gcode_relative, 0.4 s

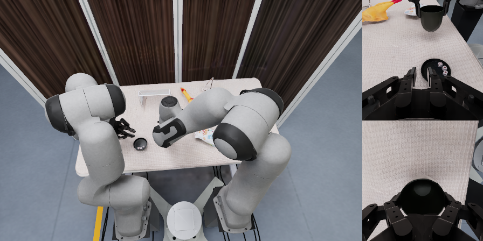R 325 61 99, -1 8 -100, -100 0 1, 71. L 380 263 78, -9 -78 -61, -99 11 0, 22. Camera -192 21 1113, 52 -4 -85, -7 -100 0

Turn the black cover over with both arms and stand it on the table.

T1 G91 G1 X-3.8 Y-2.5 Z-34.5 A-3.1 B-0.2 C0.1 S31.1
T2 G91 G1 X0.0 Y0.0 Z0.0 A0.0 B0.0 C0.0 S22.5
